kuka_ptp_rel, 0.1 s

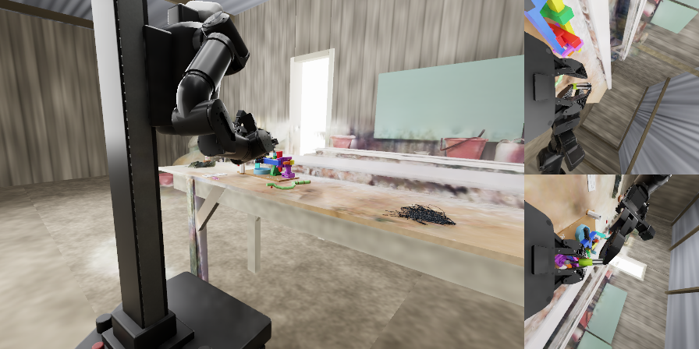R joints 39 -15 6 -125 19 -14 6, 373 -119 177, 92 40 -3, 37 -83 42, 19. L joints 121 132 83 -104 85 -12 -25, 394 -88 214, 15 -99 -1, -86 -14 49, 38. Camera -577 -840 258, 76 62 -18, 63 -77 0

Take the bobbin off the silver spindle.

R: GRIP(4.9)
L: PTP_REL {A1 0.06, A2 0.09, A3 0.07, A4 0.09, A5 0.08, A6 -0.11, A7 -0.09}
L: GRIP(35.4)
